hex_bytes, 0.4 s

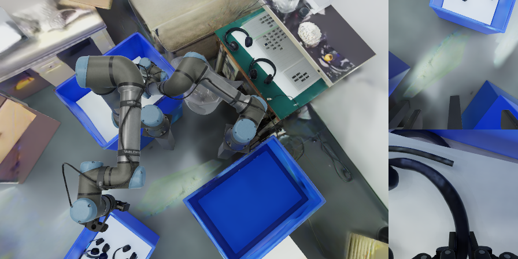R -365 1616 779, -14 99 8, 85 16 -49, 15. L -349 1060 -75, -1 100 1, -96 -1 26, 87. Camera 1375, 0 97 24, 100 0 0

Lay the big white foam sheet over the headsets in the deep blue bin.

7F98018067FD8007FFF2E800800800800800800005
